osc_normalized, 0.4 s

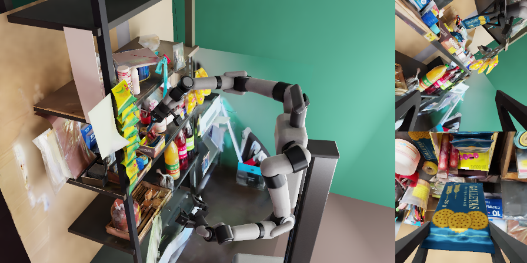R 663 -177 226, 54 -32 -78, 34 93 -14, 60. L 459 194 36, 53 -83 16, -55 -20 81, 81. Base. Camera 287 1333 1197, 9 -82 -56, -99 -11 0

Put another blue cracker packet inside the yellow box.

[0.123, -0.018, -0.264, -0.002, 0.005, 0.009, -0.28, 0.000, 0.000, 0.000, 0.000, 0.000, 0.000, -0.77, 0.000, 0.000, 0.000]
